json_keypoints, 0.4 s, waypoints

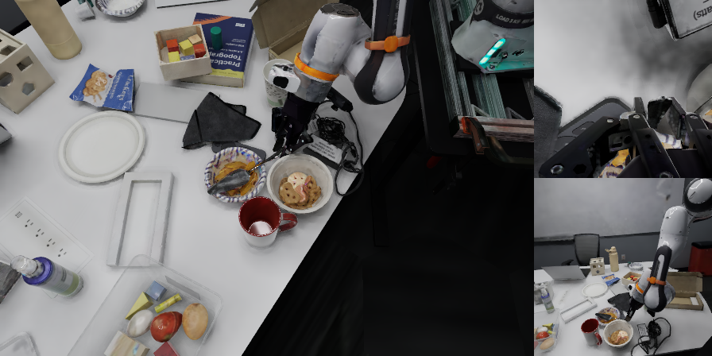R 479 294 44, 25 35 -90, -60 78 14, 27. Camera 479 749 785, 3 -45 -89, -100 -9 1
{"arm": {"points": [448.6, 251.5, 152.0, 492.8, 275.5, 40.5, 464.6, 312.3, 47.1]}}

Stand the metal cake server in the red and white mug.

{"arm": {"points": [447.6, 250.5, 153.8, 491.8, 274.6, 42.4, 463.4, 311.4, 49.0]}}
